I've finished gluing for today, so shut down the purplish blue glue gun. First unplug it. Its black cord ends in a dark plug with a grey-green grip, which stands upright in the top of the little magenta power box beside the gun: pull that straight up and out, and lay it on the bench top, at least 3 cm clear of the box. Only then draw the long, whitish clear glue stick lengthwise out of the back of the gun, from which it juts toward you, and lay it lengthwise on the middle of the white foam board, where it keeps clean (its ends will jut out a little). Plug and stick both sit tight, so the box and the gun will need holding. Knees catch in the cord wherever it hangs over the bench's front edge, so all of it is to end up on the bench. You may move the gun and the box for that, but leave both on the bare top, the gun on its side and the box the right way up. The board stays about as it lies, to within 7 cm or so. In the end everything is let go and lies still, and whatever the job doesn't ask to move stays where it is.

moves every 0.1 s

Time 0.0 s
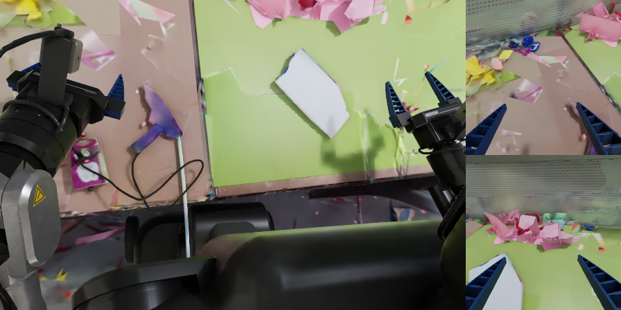C576 R628638308472527592596500529101e621623182 L470644300518561577597500477101e463621186

L499501494500504500460
L497502488501507500460
L493504485500507500464
L493504485500507499483
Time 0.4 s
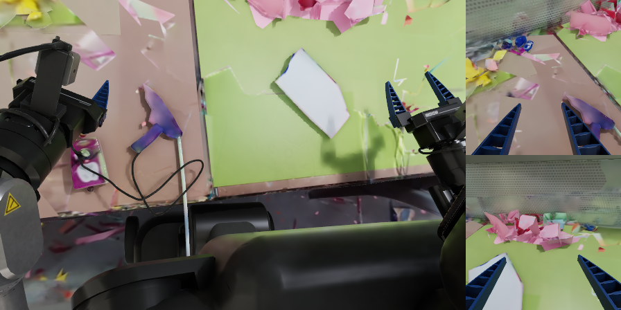C576 R628638308472527592596500529101e621623182 L470645297526560576595500468058e462618183

L493503486500508499494
L493504485500508500500
L494503485500508500500
L494504485500507499500
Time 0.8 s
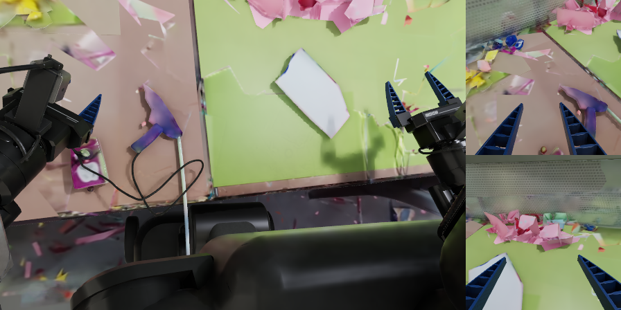C576 R628638308472527592596500529101e621623182 L468646291537559572589499455053e460614180

L494503488500506499500
L495504487500506500500
L495504486500508500500
L494505485500508499500
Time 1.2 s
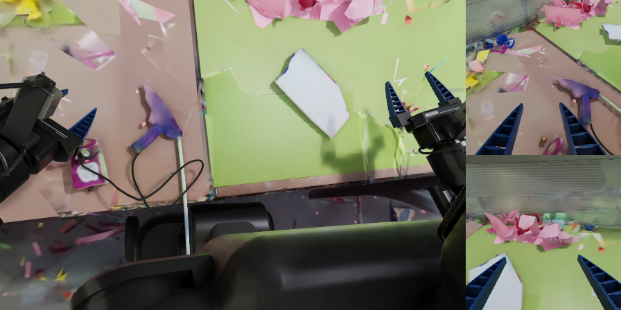C576 R628638308472527592596500529101e621623182 L466647285545558568584499445053e458612179

L494505486500507499500
L495504488500506500500
L495505488500507500500
L495506487500508499500e489487498
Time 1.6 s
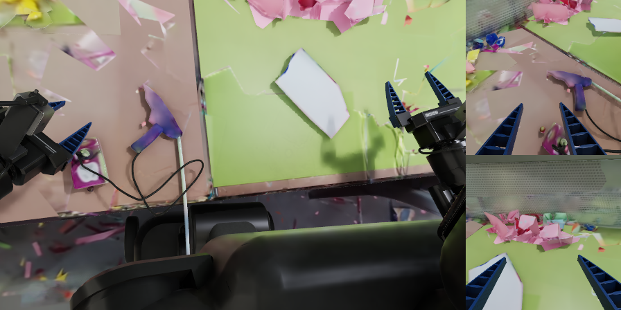C576 R628638308472527592596500529101e621623182 L465649280552557563577499436053e457610179

L495505487500507499500e487485498
L496507485499507500500
L497507485500508500500
L496507487500508499500
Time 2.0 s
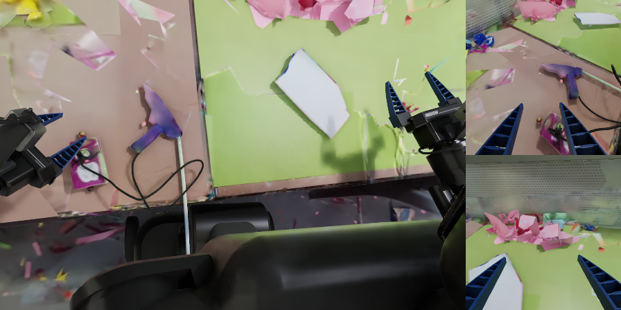C576 R628638308472527592596500529101e621623182 L463651274559557557569500428053e453606179

L496506489500507499500e486484501
L497506491500506499500e485481500
L497508488499505500500
L498507489500505500500
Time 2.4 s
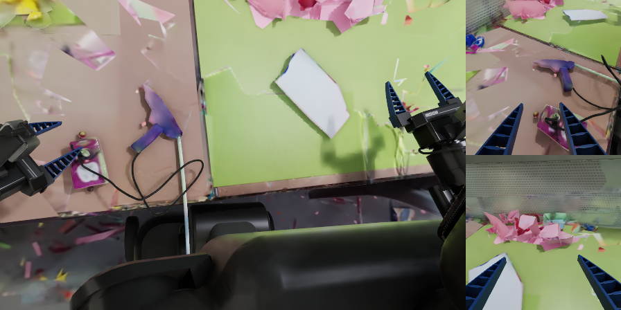C576 R628638308472527592596500529101e621623182 L462653271565556552563500422053e448602180

L498505491500505499500e490488502
L498504493500504499500e488484503
L498504494
L499504494499502500500
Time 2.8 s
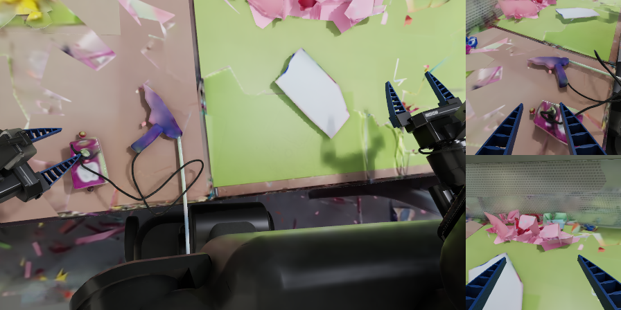C576 R628638308472527592596500529101e621623182 L461655268568555549559500419053e445598181

L498503495500503500500
L498503495500503500500e491488503
L499502496500503500500e490485503
L499505493
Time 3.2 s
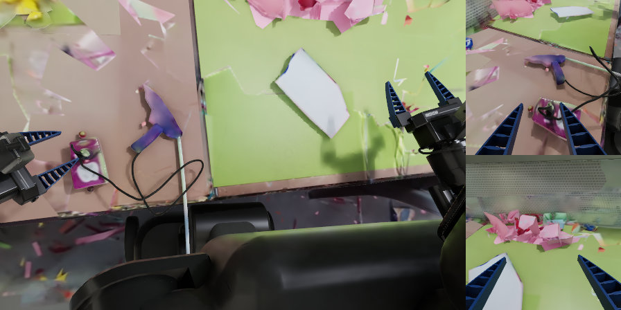C576 R628638308472527592596500529101e621623182 L460656267569555546555500417053e443595182

L499504494499502499500
L499503495500503499500
L499502497e492489505
L499502496500502500500e491486504
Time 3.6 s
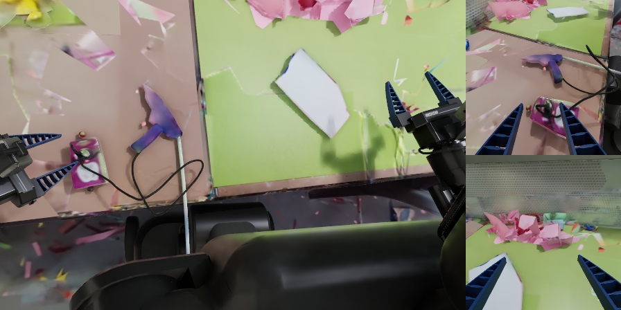C576 R628638308472527592596500529101e621623182 L460656265571554544553500415053e442593184

L498504493499503500500
L498504494
L499502496500502500500
L499502496500503500500e493491505
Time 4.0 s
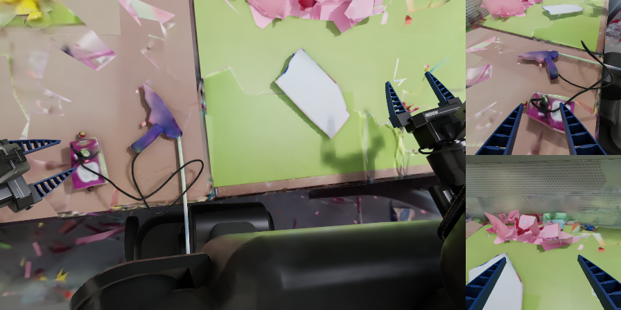C576 R628638308472527592596500529101e621623182 L460657263573554542550500413053e440592184

L499502498e492488506
L499502498
L500501498
hold
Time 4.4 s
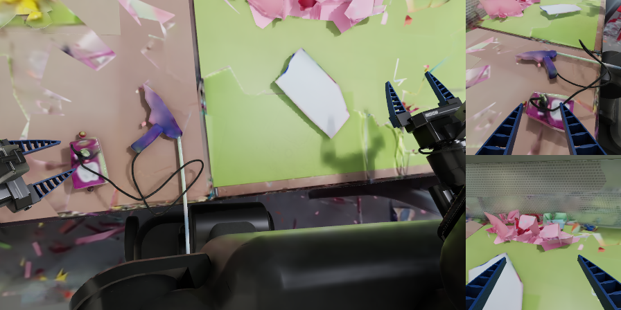C576 R628638308472527592596500529101e621623182 L459658263573554541548500413053e439589186

hold
hold
R500500500500500500460 L503506501
R500500500500500500460 L506511502500501500500
R500500500500500500460e515491494 L507513504500502500500
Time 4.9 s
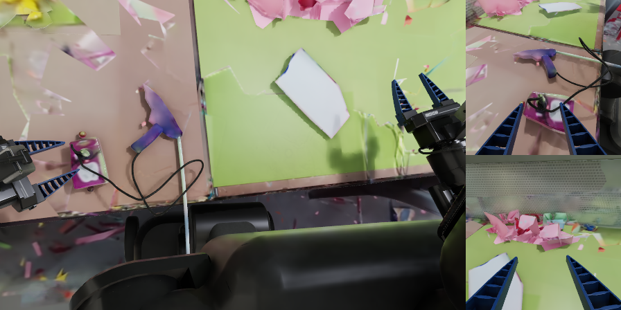C576 R628638308472526592596500529062e622623182 L461661263574555540548500412053e439590187

R500500500500500500472e519488492 L506512505
R499503498499499500484 L507512505500502500500e497503509
R500500500500500500494 L506512504e496502509
L506511505
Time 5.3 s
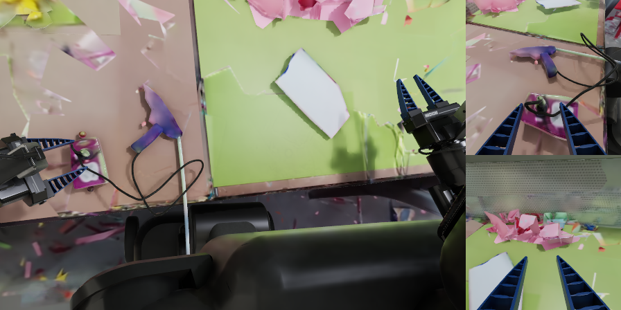C576 R628638307472527592596500529041e625621180 L463665264575555538546500411053e438592189

Re517489494 L508510505
Re519488494 L509510505
R498503498 L508508504
L504504503501501500460
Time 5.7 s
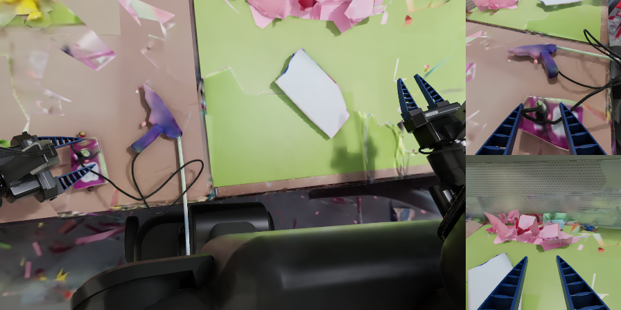C576 R628638308472527592596499529040e629619179 L466669266574555538546500411046e438594191

L502501502501501500460
L500500501500500500461
L500500500500500500480
L500500500500500500482
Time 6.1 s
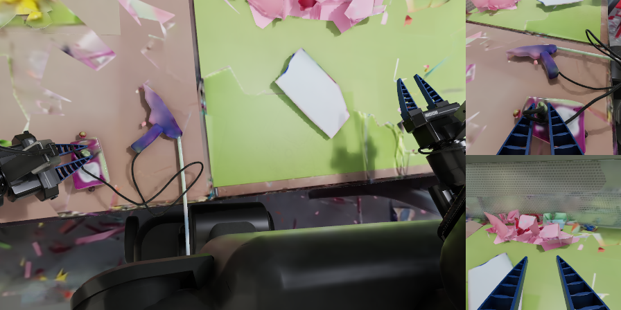C576 R628638308472527592596499529040e629618179 L466669266575555538545500411018e438595191

L500500500500500500483
L500500500500500500483
L504500503500502500490
L507500506
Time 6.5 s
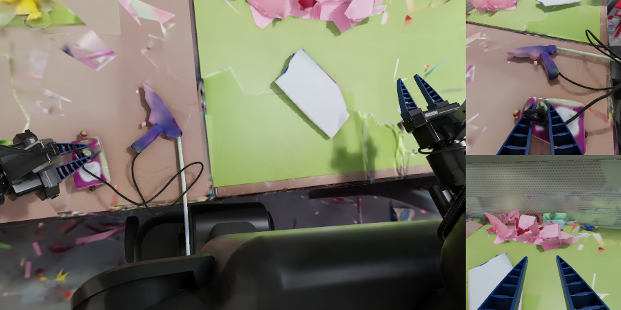C576 R628638308472527592596499529040e630618179 L467669267575554537544500410018e438595192

L508500507500503500490
Re508495498 L508500506500503500490
Re509494498 L507500505500503500490
L507500505500503500490
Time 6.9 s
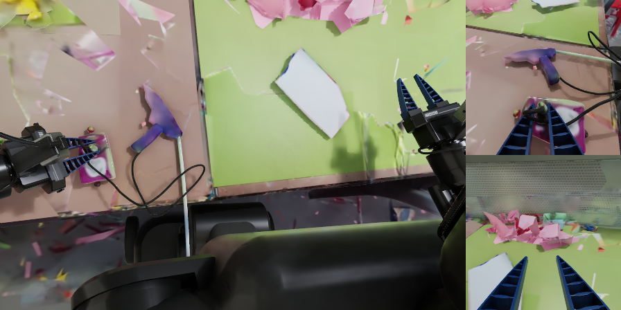C576 R628638308472527592596499529040e631617178 L470669269576554534541500409018e438596194

L505500504
L505500503500502500490
L505500503e496497506
L505500504500502500490e496497507
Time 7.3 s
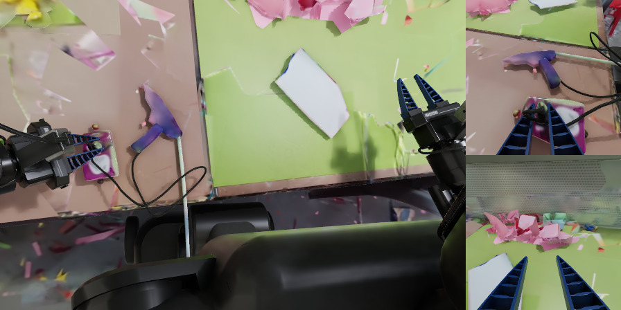C576 R628638308472527592596499529040e632617178 L472669270577554533539500408018e437596196

L504501503
L504500503500502500490
L503500503
L503500503
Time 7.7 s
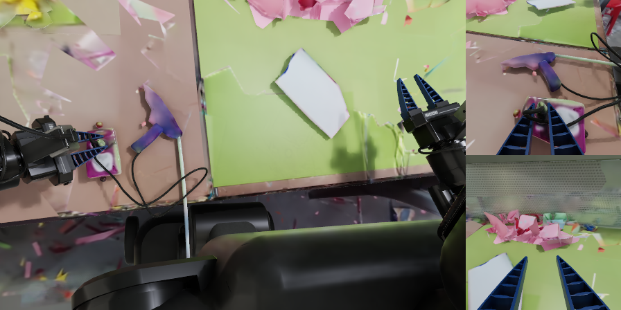C576 R628638308472527592596499529040e632616178 L473669271578554531537500407018e437596198

Re505497499 L504500503500502500490
Re505496499 L504500503
L504500503
L504500503500501500490
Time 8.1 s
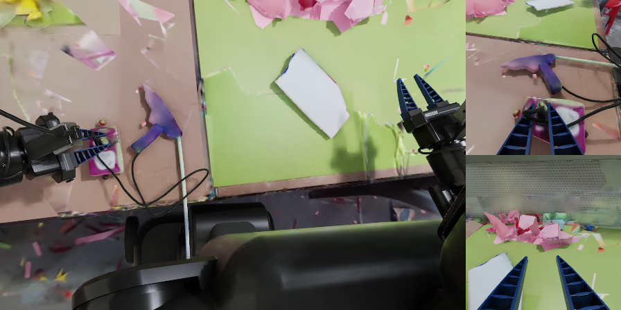C576 R628638308472527592596499529040e633616178 L475669272578554530536500407018e436596199

L504500503500502500490
L503500502
L501500501
hold
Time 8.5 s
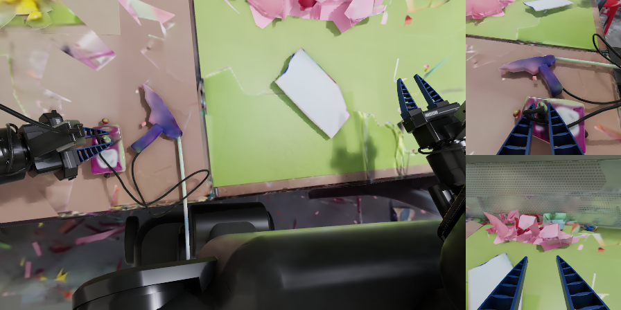C576 R628638308472527592596499529040e633616178 L476669273579554529534500406018e436597200

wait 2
R497501501500500501500e501501501
R489504504499498503500e500504505
R477509509499496505500e499509511
R463512514499495507500e497514517
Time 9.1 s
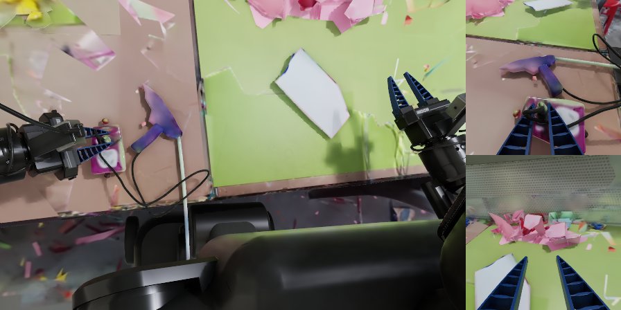C576 R622641310468527591595505532040e633618181 L476669273579554529534500406018e436597200

R449514517498493509500e495518522
R435514519498490510500e493521527
R422513518498487510500e492522532
R410510515498485510500e490522536
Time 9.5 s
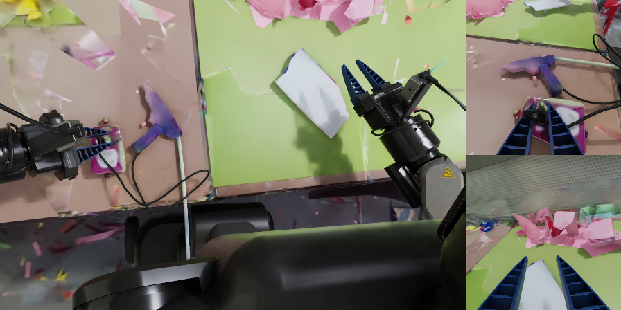C576 R595648317452525584587518545040e631625192 L476669273579554529534500406018e436597200

R400507510497483509500e488521540
R392503503498481508500e486519543
R387499493499478506500e485516545
R385498483499477503500e484513546
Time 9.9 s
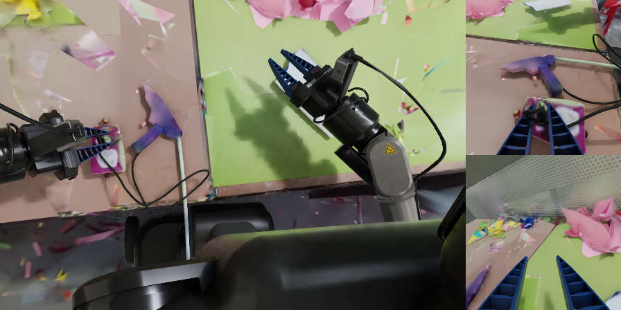C576 R552651317429523566570528565040e626632208 L476669273579554529534500406018e436597200

R388497472500476500500e483510547
R394497462502475498500e482507546
R405500454504476495500e482503544
R416504449505477493500e482500542
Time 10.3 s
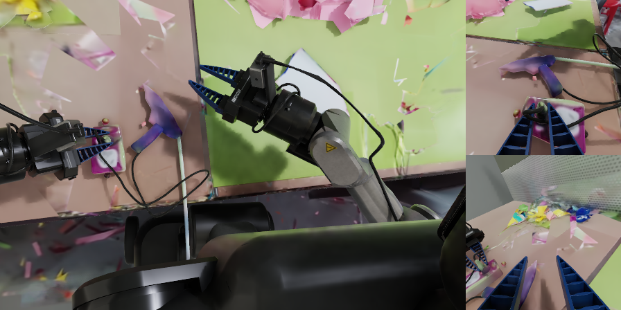C576 R512652301412526540546524585040e620634226 L476669273579554529534500406018e436597200

R428507446507478492500e482498539
R441511448508479491500e482496536
R454514451508481491500e484494532
R466516457509484491500e486493528
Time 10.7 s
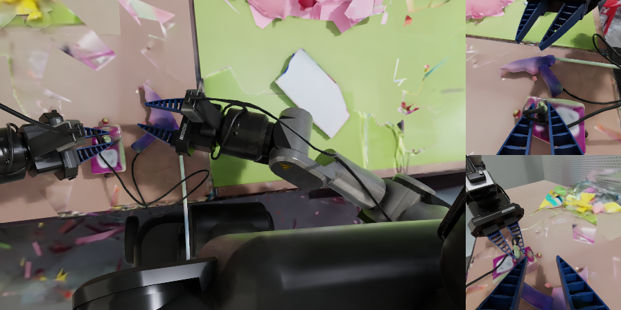C576 R492657284408534520526513596040e615633238 L476669273579554529534500406018e436597200

R476516464509487492500e488493523
R483514472507489494500e490494519
R488510481506492496500e492495514
R493505490504495497500e494497509
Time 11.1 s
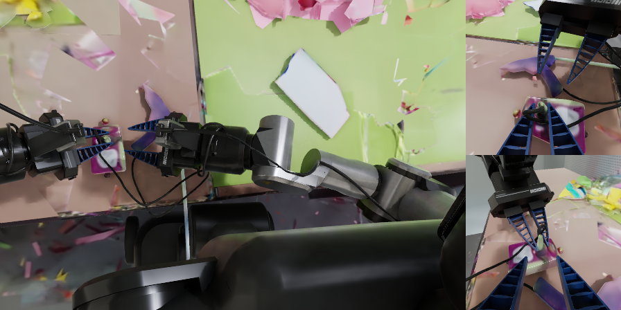C576 R485664272410542510511501599040e611631246 L476669273579554529534500406018e436597200

R496501495e496499504
R497499499
R498498499
R498497500
R498498500
R498498500
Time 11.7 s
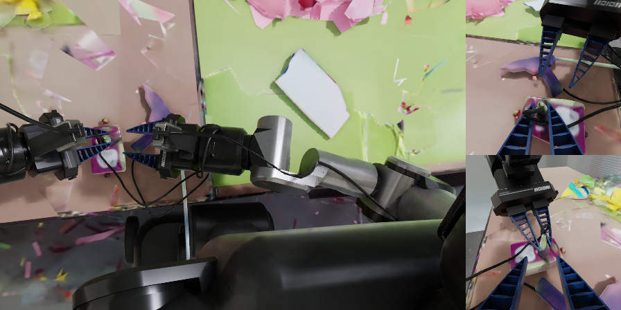C576 R484664271410543509510500599040e611631247 L476669273579554529534500406018e436597200

R498498500
hold
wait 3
R495504501
R491508501
